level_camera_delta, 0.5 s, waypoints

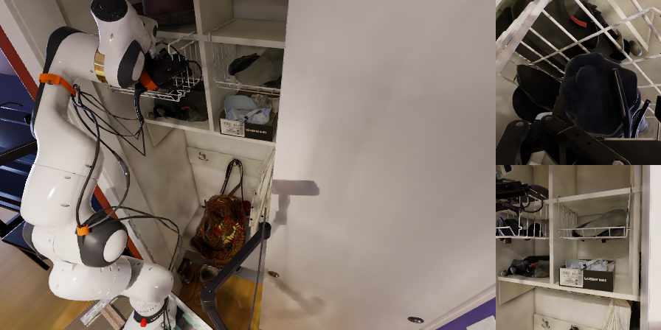R -315 311 812, -11 69 72, -85 32 -43, 87. Camera 575, 0 66 75, 100 0 0

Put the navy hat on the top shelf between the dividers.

R501527523487499496499
